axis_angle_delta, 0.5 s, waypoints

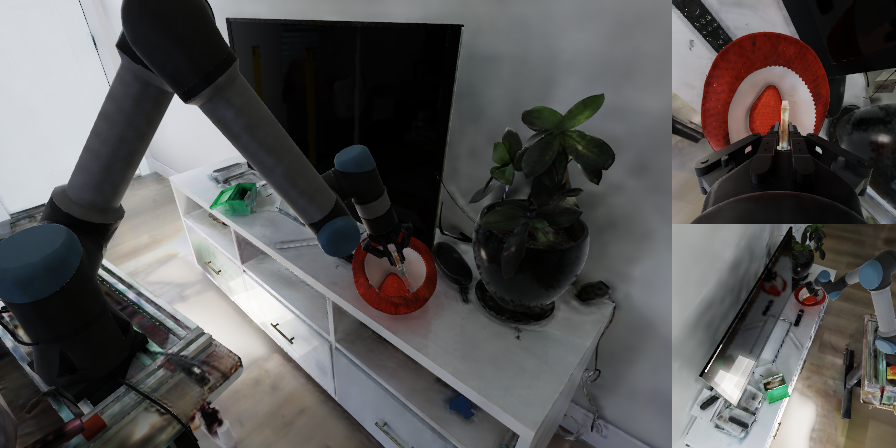R 532 -380 318, 20 -28 -94, 54 -77 35, 12. Camera -174 -625 882, 74 43 -53, 47 -88 -5

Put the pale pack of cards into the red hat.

position: 0.0 0.0 -1.1; gripper: 0.3
